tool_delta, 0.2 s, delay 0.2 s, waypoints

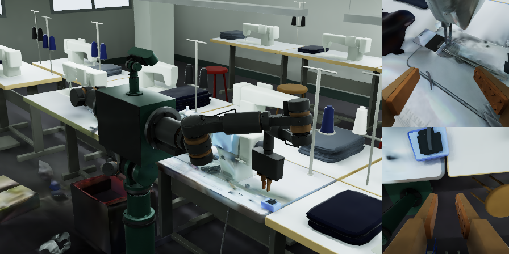R 301 852 1713, 0 100 1, 57 0 -82, 17. L -60 895 2302, 21 63 75, 96 3 -29, 53. Camera 982, 0 33 94, 100 0 0

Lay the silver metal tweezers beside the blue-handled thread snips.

R500500500500500499499 L476531515524508483501
